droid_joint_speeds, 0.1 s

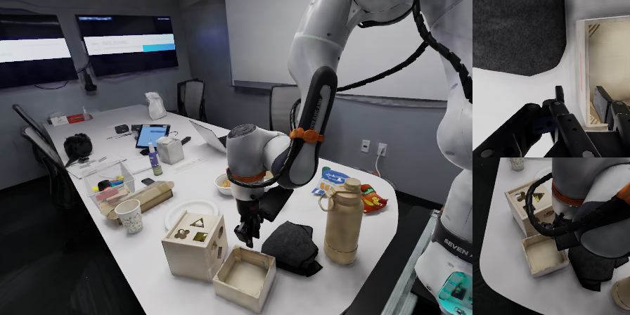R joints -23 32 36 -139 -56 157 47, 418 173 92, 0 -1 -100, -27 96 -1, 37. Camera 32 516 603, 71 -57 -42, -66 -75 -10

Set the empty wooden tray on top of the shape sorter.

[0.03, 0.02, -0.01, -0.02, -0.07, 0.03, -0.05, 0.58]
